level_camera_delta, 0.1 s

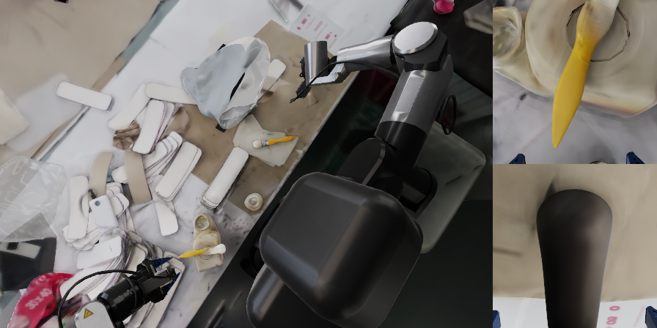R 284 911 529, 28 86 42, -84 0 55, 76. L -240 846 -201, 48 84 27, 50 -1 -87, 51. Camera 1037, 0 99 16, 100 0 0

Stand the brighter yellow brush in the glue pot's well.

R500500500500500500499 L502503506501508498499
